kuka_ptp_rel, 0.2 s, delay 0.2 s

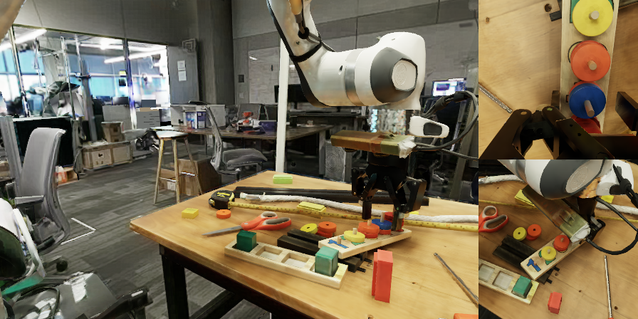R joints -3 33 -2 -102 1 130 3, 632 -65 43, -11 -1 -99, 16 99 -3, 57. Camera 63 -305 298, 63 74 -22, 76 -65 -3

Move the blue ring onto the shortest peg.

PTP_REL {A1 0.01, A2 -0.08, A3 0.01, A4 -0.11, A5 -0.01, A6 0.02, A7 0.03}
GRIP(56.0)
